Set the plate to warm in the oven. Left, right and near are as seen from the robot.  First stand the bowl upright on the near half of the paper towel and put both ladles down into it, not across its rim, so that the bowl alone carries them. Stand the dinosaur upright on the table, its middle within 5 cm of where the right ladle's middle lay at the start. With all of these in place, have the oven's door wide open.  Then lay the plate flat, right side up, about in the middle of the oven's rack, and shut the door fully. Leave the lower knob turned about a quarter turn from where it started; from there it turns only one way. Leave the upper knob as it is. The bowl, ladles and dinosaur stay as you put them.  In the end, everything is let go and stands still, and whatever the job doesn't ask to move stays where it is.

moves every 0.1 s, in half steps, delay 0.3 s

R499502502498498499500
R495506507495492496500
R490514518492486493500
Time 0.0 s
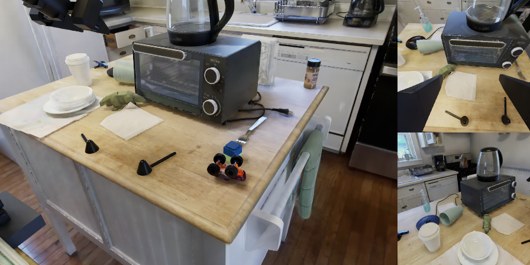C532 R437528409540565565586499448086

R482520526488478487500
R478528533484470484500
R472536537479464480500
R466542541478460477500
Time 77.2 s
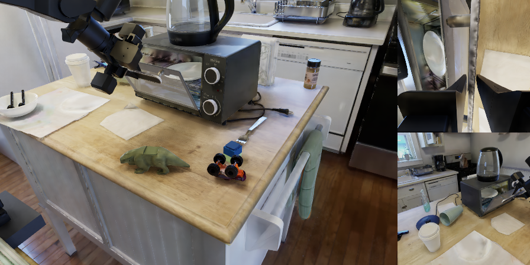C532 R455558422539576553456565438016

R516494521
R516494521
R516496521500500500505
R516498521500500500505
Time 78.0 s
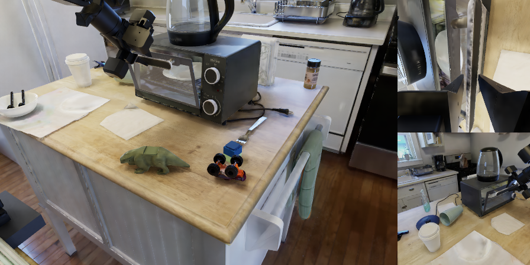C532 R461552430540575554457567439022

R516508521497502503505
R516506521497502503505
R512508519497500503506
R513510517497500503505
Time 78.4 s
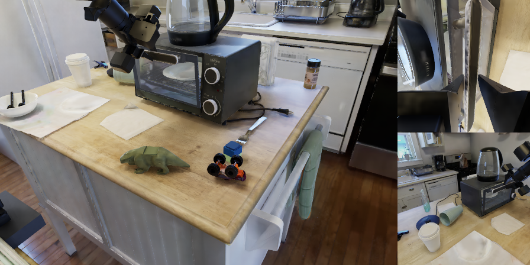C532 R465550435540574554457567440023

R510514514497500503505
R509514510
R507516509
R507514509
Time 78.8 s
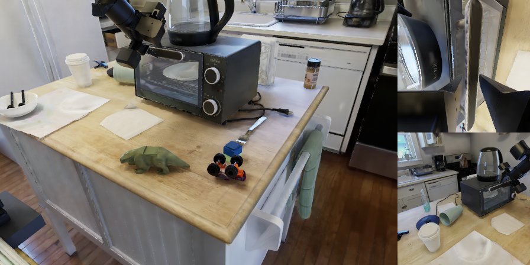C532 R468549438540574554457567440026

R507500511
R509496512
R509500512
R509500510
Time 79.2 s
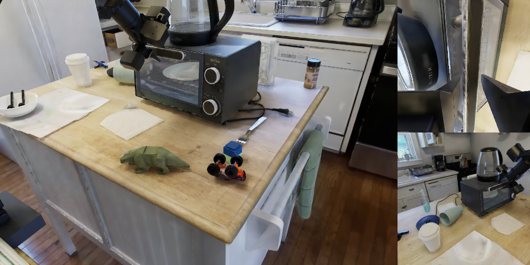C532 R469552440538576552455564438029

R504500506
hold
hold
hold
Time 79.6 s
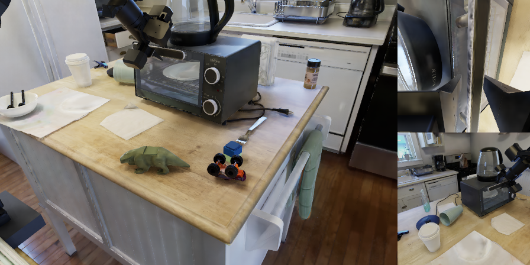C532 R471552442538577552455564438029

R499494497501500498512
R498492495501500498512
R493484491500500500508
R493474491
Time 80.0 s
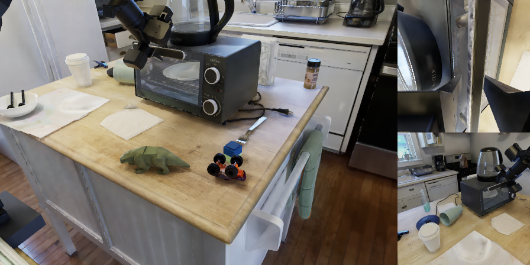C532 R470553441538577551455564438033

R489478488
R488484485
R492484487
R493488491
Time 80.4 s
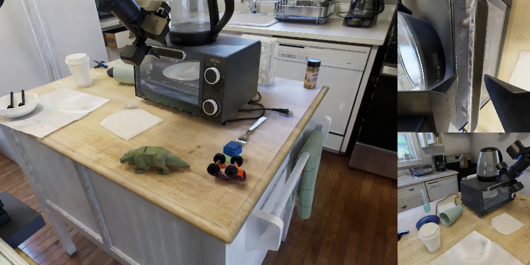C532 R469549440538576552455565438039

R495494496
hold
hold
hold
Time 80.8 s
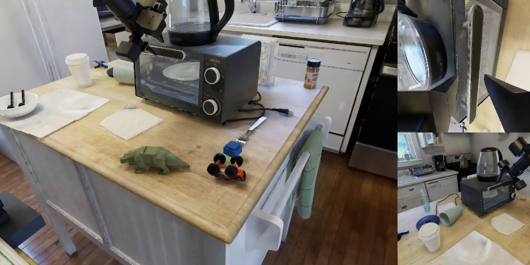C532 R468546438538576552455565438039

hold
R498502493497498497516
R498500487496496494516
R495502477493492489506
R494500475492490487500
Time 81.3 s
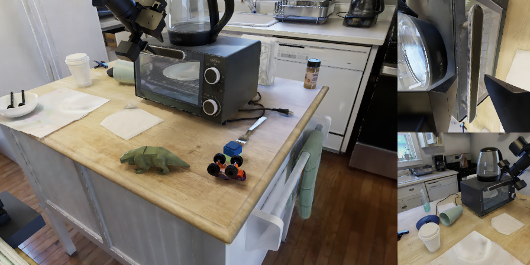C532 R468546438538576552455564438044

R495502473490488486500
R495500473489490488500
R497504473488488485500
R499504472487488483500
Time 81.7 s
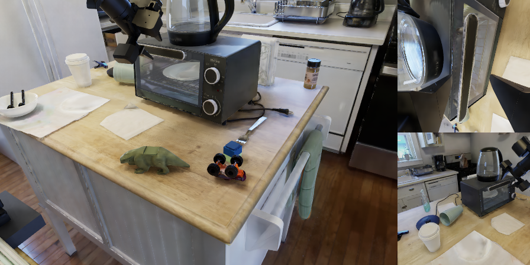C532 R466546434541576551464564432056

R502508471485486482500
R505510474484484479500
R510512478485482478500
R512514479483482477500
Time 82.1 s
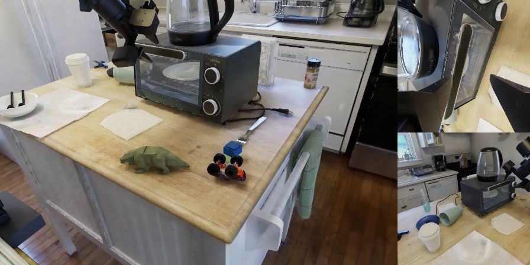C532 R466547428544576548477562425056

R513516481483482477500
R515516482483484477500
R516518484484484479500
R516518484484484479500
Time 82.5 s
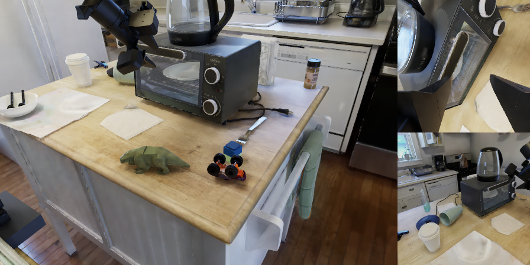C532 R468550423550573546499554416056

R517518487485482478500
R519518490483482477500
R519518490482484479500
R519518490484484479500
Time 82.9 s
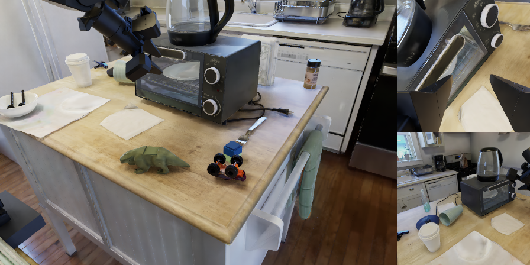C532 R471554420555570545516543411056

R519520490484484479500
R519518490485484478500
R519518490485484478500
R519518490484484479500
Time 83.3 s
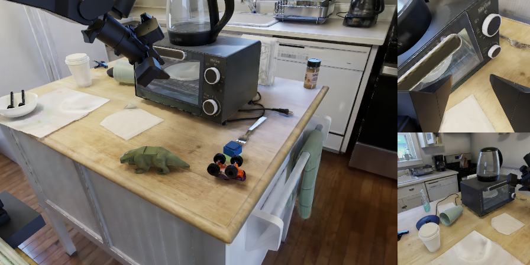C532 R475557418560567544533530410056

R519518490484482479500
R519520490484482479500
R518520491484484479500
R516520491484484479500
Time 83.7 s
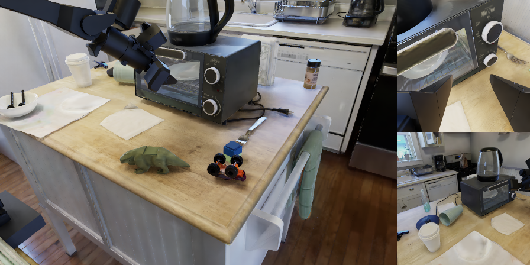C532 R478560416564563544545516412056

R519520490484484479500
R519518490485484478500
R518518491485482478500
R519520490484484479500
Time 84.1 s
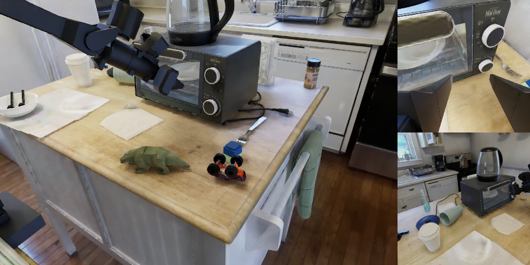C532 R482565414568557546558497418056

R518518491484484479500
R517520489484484479500
R517520489482484479500
R519520490484482479500
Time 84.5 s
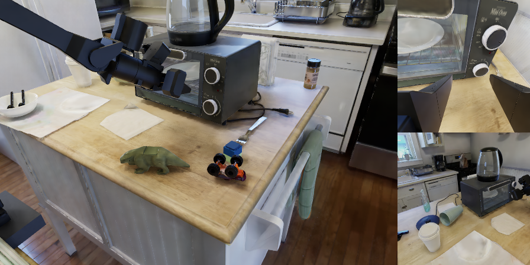C532 R486568412570553548565482426056

R518520491484482479500
R518518491484484479500
R516520491482484479500
R519518490484484479500
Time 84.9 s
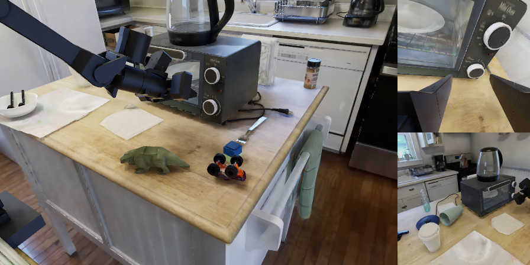C532 R490572410571547552570463439056

R519520490484482479500
R518518491485484478500
R516520491485484478500
R516518491484484479500
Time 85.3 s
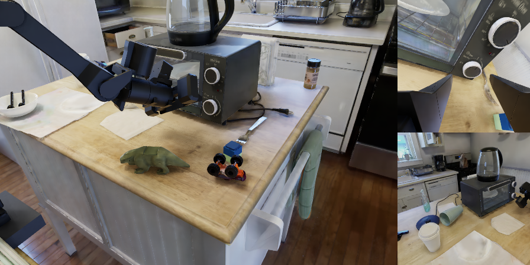C532 R493576408571543555570447451056

R508512494489490488500
R511508500493492491500
R514510503493492491500
R514510503493492491500
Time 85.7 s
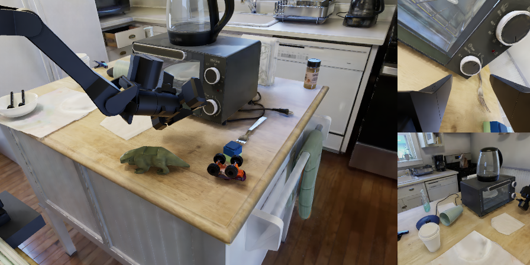C532 R496579406571539559566435464056

R511506506496496494500
R511504510
R511502512499498497500
R509502510
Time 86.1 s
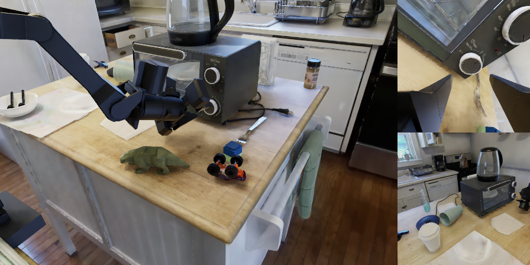C532 R499581407570538560564430470056

R506504506
R506502508
R506502508
R506502508
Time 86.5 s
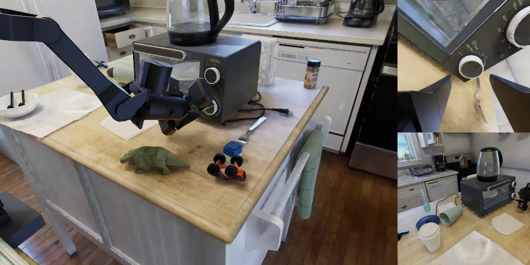C532 R500581409570538561564429471056

R506500506
R506500506
R506500506
R506502506
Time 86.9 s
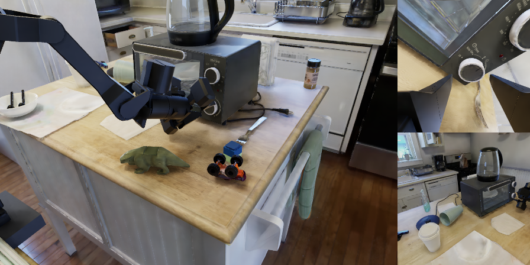C532 R502582411570538561564429471056

R506502508
R506502508
R502500505
R503502503
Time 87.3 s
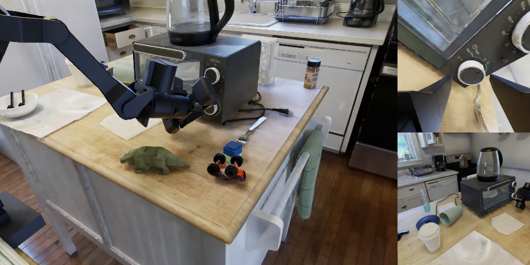C532 R503582412570538561564428471056

R504500506
R504502506
R503500503500500500495
R502500501500500500495
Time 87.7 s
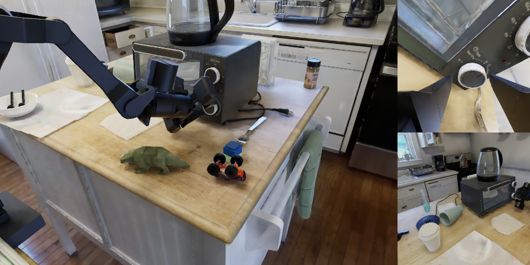C532 R503582413570538561564428471056

R500502500500500500490
R500500500500500500490
R500502500500500500490
R500500500500500500490
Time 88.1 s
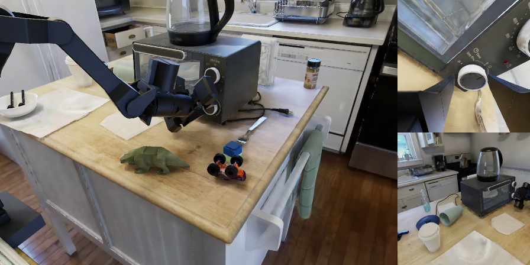C532 R504582414570538561564428472048

R500500500500500500495
R500500500500500500490
R500500500500500500495
R501500498500500500495
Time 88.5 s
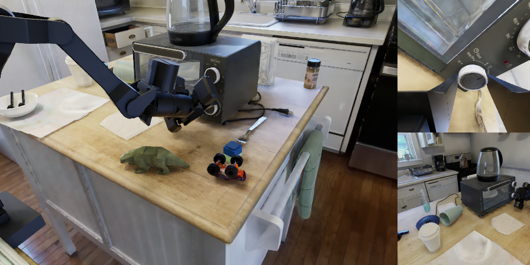C532 R504582414570538561564429471040

R500500500500500500495
R500500500500500500505
hold
hold
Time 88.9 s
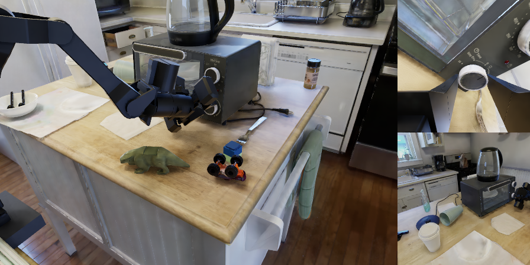C532 R504582414570538561564429471039

R500500500507500509500
R500500500516500516500
R502500501524502523500
R500500500527502525500
R500498500529504527500
R500500500528504529500
R502498501528506529500
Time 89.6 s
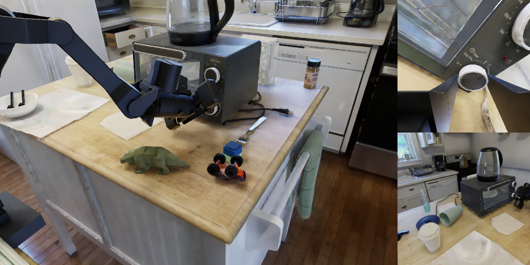C532 R503582414566538565571440463039

R499498502528506529500
R499500502527506531500
R500500500525506530500
R499500502525506530500
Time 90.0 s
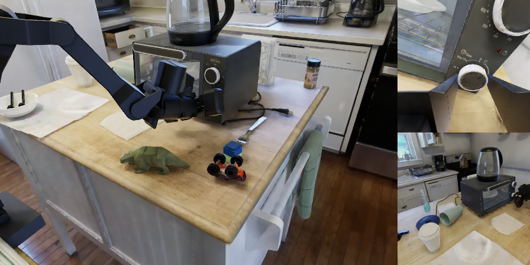C532 R503582414561538570579464451039

R499500502525506530500
R500500500525508532500
R500500500523510531500
R499500502523512531500
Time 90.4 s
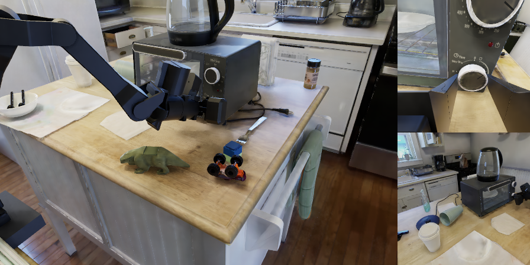C532 R503582414557537574581490442039

R500500500523514531500
R500500500523514531500
R498502499523514531500
R498500499524514529500
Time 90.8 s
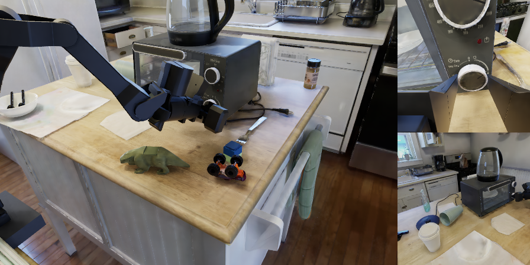C532 R503582414554537575576517437039

R498500499524514529500
R498504499523514531500
R499502497523514531500
R498500499520512528500
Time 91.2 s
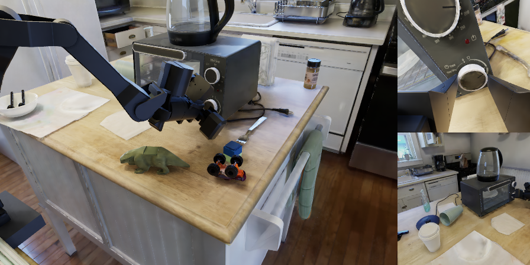C532 R503582414554537576562542434039

R500502500517512523500
R498502499508506513500
R498502499502502505500
R500502500499502502517
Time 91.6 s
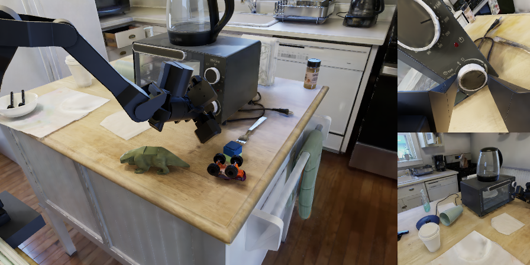C532 R503582414554536576544564437039

R498504499499500502516
R500500500500500500510
hold
hold
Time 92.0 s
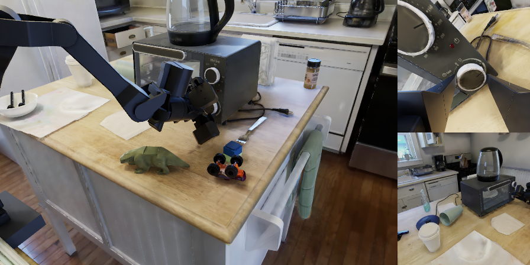C532 R503582414555537575541566437052

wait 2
R498498495
R493496489
R489492488
R488490485
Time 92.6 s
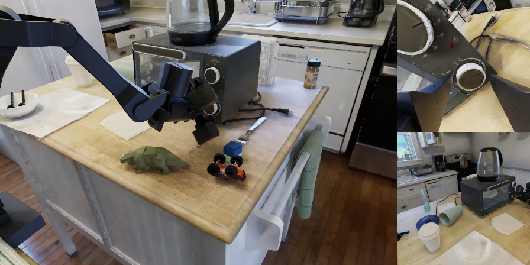C532 R503582414555537575541566437057

R491490490
R491488488500502500500
R490484486
R490478486500504500500
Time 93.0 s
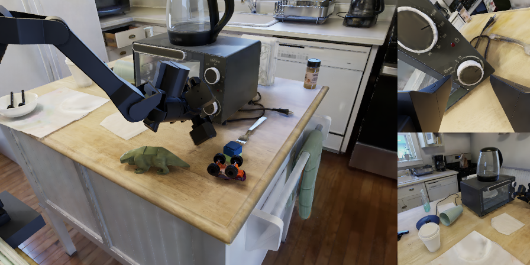C532 R501581411555537575541566437057

R491476488500506500500
R493476489501506498500
R493476489501506498500
R493480491
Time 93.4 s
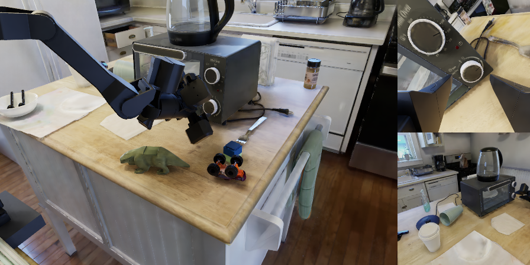C532 R499577408557538573539566436057

R494484494500504500500
R498492495
R498496499
hold
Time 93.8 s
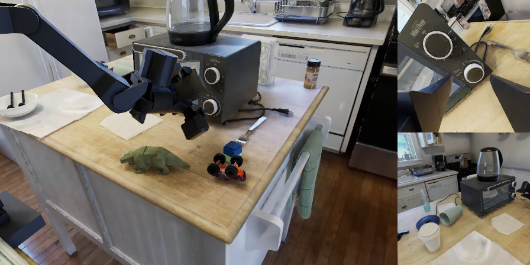C532 R498573406559537572538566435057

hold
hold
hold
hold
